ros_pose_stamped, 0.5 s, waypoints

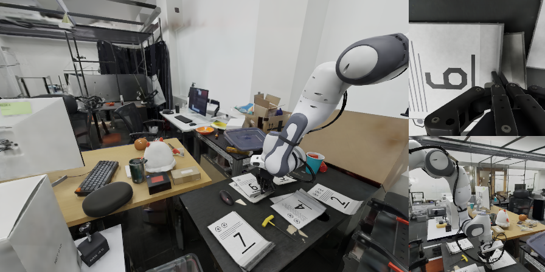R 586 -104 22, 8 -4 -100, -95 30 -9, 3. Camera 241 588 615, 72 -60 -36, -64 -77 0
pose: {position: {x: 0.5863, y: -0.1037, z: 0.0225}, orientation: {x: -0.590, y: 0.806, z: -0.039, w: 0.024}}
gripper: {position: 0.0028}

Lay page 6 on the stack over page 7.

pose: {position: {x: 0.5868, y: -0.1010, z: 0.0310}, orientation: {x: -0.591, y: 0.806, z: -0.037, w: 0.026}}
gripper: {position: 0.0000}
